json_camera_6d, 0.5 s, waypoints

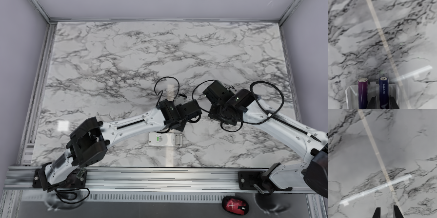R 222 24 819, 8 13 99, 93 34 -12, 15. L 42 45 875, 9 7 99, 93 35 -10, 14. Camera 863, 0 -30 -95
{"right": {"position": [0.222, 0.024, 0.819], "rotation": [0.352, -0.932, 0.090, 0.932, 0.340, -0.124], "gripper": 0.015}, "left": {"position": [0.042, 0.045, 0.875], "rotation": [0.354, -0.934, 0.033, 0.931, 0.350, -0.104], "gripper": 0.014}}

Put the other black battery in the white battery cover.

{"right": {"position": [0.222, 0.024, 0.819], "rotation": [0.352, -0.932, 0.088, 0.932, 0.340, -0.125], "gripper": 0.015}, "left": {"position": [0.044, 0.041, 0.865], "rotation": [0.351, -0.936, 0.019, 0.931, 0.347, -0.111], "gripper": 0.013}}
